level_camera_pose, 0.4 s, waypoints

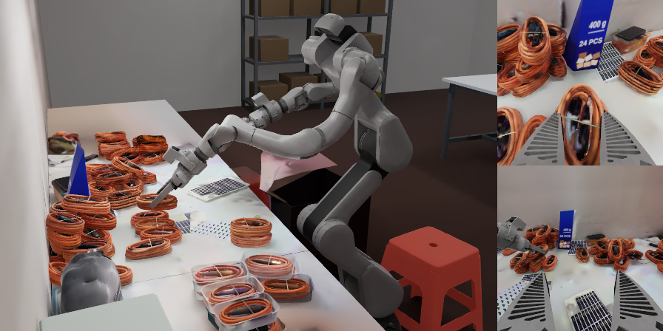R -81 629 2109, -87 38 -31, -33 1 94, 119. L -339 778 1764, -70 72 2, 4 0 100, 68. Camera 893, 0 34 94, 100 0 0
R480657777413538469467501594119 L415695691430572502504500600068

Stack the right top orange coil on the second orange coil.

L435686687430572504506500600050
